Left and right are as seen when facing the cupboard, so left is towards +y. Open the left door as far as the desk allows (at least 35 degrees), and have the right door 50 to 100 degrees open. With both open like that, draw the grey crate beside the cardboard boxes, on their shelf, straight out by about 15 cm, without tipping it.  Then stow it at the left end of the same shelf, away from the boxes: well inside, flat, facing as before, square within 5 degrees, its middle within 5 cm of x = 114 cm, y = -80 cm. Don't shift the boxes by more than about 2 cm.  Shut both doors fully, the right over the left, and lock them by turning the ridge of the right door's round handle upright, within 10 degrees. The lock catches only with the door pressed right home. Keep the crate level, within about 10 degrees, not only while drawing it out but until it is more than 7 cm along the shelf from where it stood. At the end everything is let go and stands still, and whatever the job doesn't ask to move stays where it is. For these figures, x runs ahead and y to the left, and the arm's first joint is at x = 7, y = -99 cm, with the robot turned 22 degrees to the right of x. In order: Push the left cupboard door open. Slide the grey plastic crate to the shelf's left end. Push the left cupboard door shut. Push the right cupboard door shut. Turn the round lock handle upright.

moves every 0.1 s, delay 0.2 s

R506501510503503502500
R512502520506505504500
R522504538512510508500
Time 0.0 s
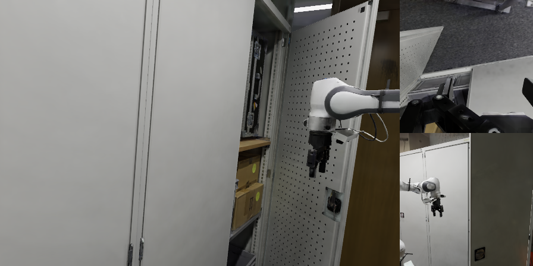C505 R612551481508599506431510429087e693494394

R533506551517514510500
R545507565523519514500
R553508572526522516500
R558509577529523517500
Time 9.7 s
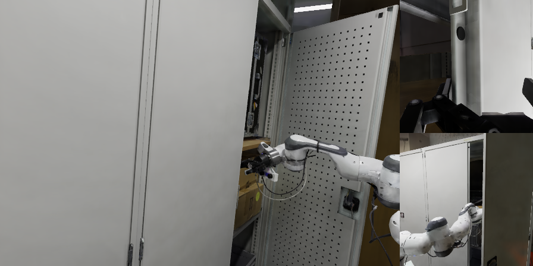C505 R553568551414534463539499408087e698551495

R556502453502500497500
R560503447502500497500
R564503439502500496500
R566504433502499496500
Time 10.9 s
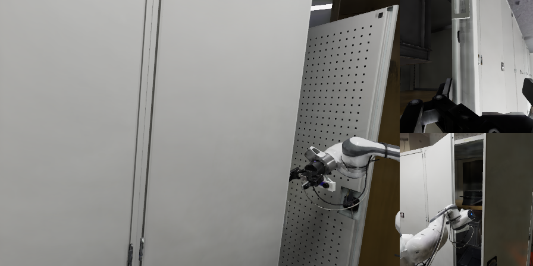C505 R603569506421546459545499411087e745545455

R536495425501492502500
R532494428501492503500
R527493432501493504500e515520438
R523492434501493504500e511516438
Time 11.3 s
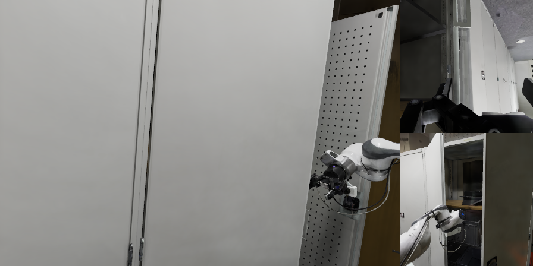C505 R616571486428551454553497415087e752546437

R519492437501493504500
R517493440502493504500
R514494446502494504500e501510446
R511493449501494505500e498509447
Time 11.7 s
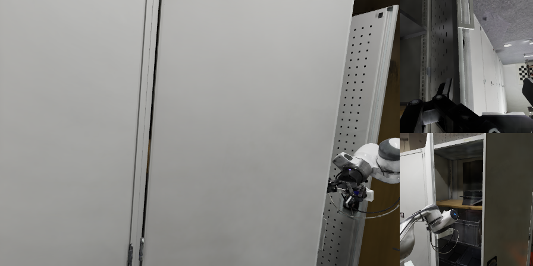C505 R624570469432553449558496419087e755549421

R509493455501495505500
R507495460502496505500
R505495465502496505500e494503458
R503493468501496506500e493501461
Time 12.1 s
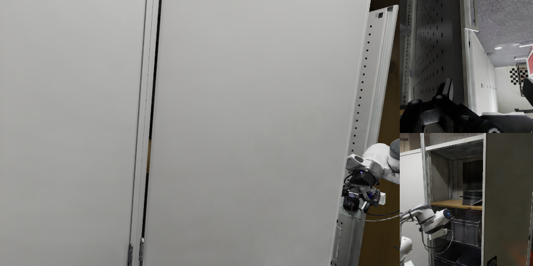C505 R628570456436554446563496422087e755550409

R500492484501496506500
R498493499501497505500
R495491520501498505500e494472514
R493489536500498504500e493463532
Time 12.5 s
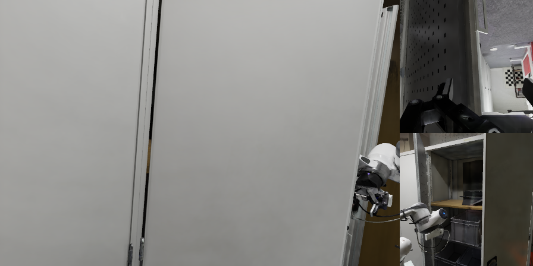C505 R630569450437554444565497424087e754550403

R491489541500498504500
R490490540499498504500
R490493528499497504500
R492495517499498504500
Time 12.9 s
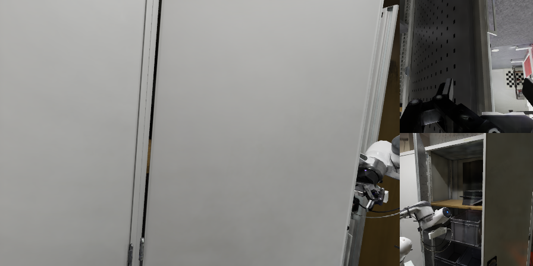C505 R630568457437555445565498424087e753545407

R494497510500499504500
R495497506500500505500
R495497504500500505500
R495496503500500505500
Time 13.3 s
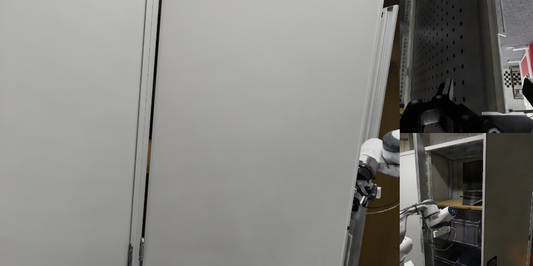C505 R629567462439555443566497425087e752540414

R496496503500500505500
R497498502499500503500
R498499501
hold
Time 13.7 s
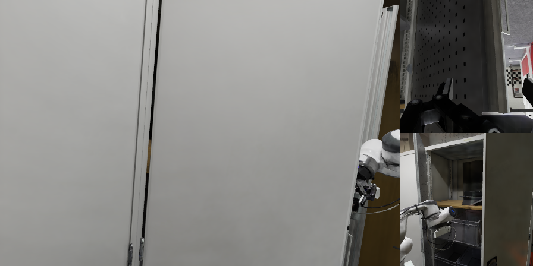C505 R628566463437554444567499425087e752539414

hold
hold
hold
hold
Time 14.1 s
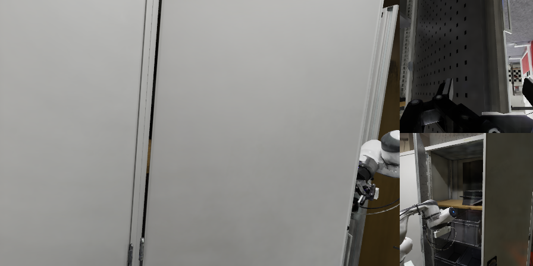C505 R627566463436552443567500425087e752539414

hold
R500500502501501500500e501502500
R499501511501503498500e501502505
R497503523501507496500e501502514
R495506539501511493500e501502525
R491510555500514490500e501503538
R487512569500518488500e500504551
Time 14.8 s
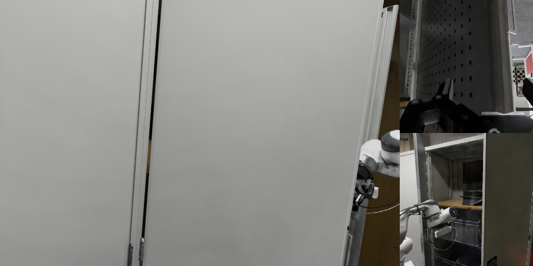C505 R627566467434553446563500423087e752538415

R482513582499521487500e497505562
R477513592499525486500e493505569
R473513601498528487500e489505573
R469514608498530488500e483505575
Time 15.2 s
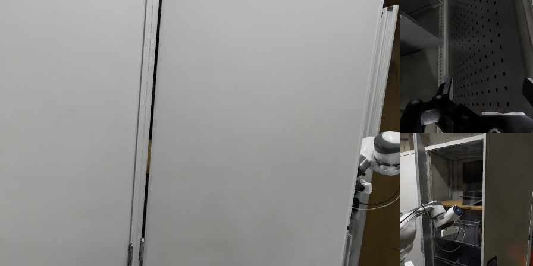C505 R625569483431559458550497413087e752538423

R466514612498532490500e477505575
R462514614499534492500e471505575
R457513613500534494500e465505573
R453511609501534496500e460504570
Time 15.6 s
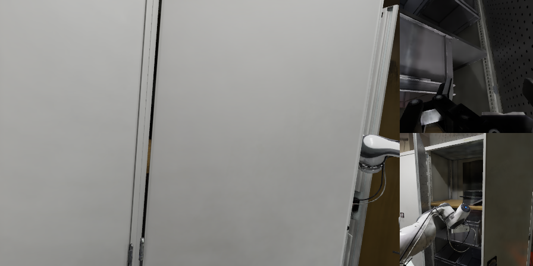C505 R616574519428567482518493402087e747540445

R449509603501532498500e455503567
R446506595502531501500e451503562
R444504586503528503500e449502557
R443501576504525505500e448502550
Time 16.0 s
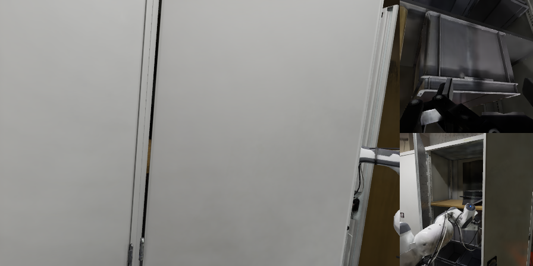C505 R604577550428570507485495401087e737541465

R444499564505522506500e448501544
R445497554505519506500e449500538
R448496543505516507500e452500532
R452495533505513507500e456499526
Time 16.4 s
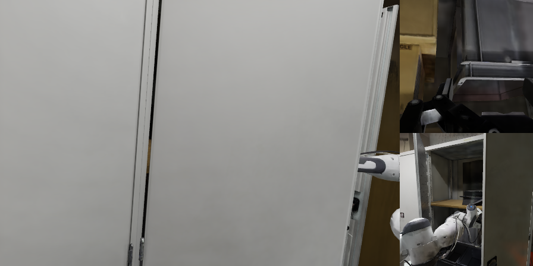C505 R589577572429565527462498407087e724542479

R458495525504510506500e462498520
R466496517503508505500e469498515
R476498511502506503500e478498510
R485500507501505502500e486498506
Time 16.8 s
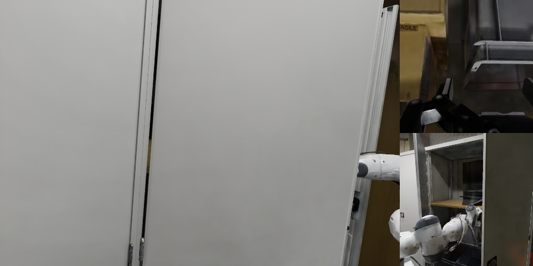C505 R576576581428558538453500412087e713543487

R492502504500503501500
R495503502
R495504501
R494504499
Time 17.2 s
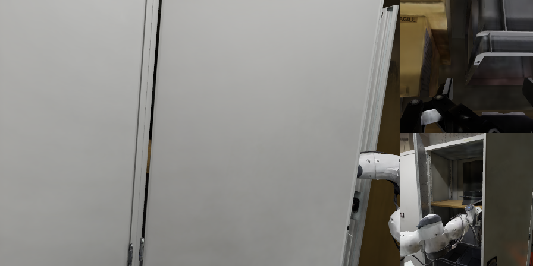C505 R572574583428556541450500413087e709543489

R494504499
R495503499
R497501500
hold
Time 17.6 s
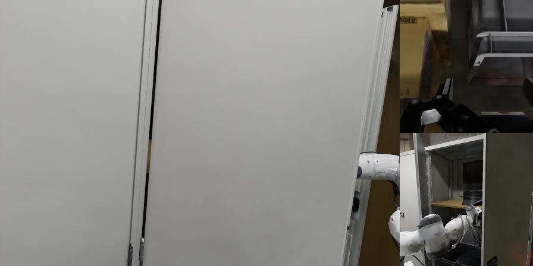C505 R571575583429556542449500414087e709543489

hold
hold
hold
hold
